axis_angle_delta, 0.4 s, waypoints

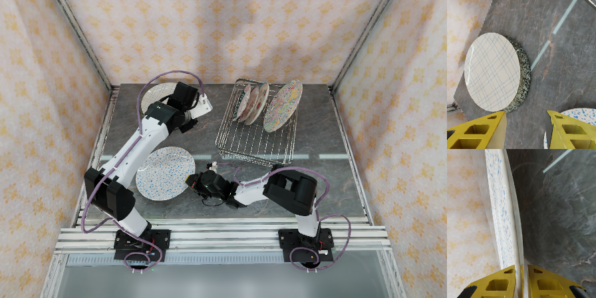R 211 145 50, 42 77 -48, -23 -42 -88, 4. L 391 136 249, 63 -6 -78, -69 -50 -53, 29. Camera -153 21 971, 49 -2 -87, -1 -100 2

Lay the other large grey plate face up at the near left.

right position: 0.2 0.2 -2.3; rotation: -0.84 0.54 -0.08 6.5; gripper: 1.9
left rotation: 0.44 0.89 0.09 0.1; gripper: 3.0
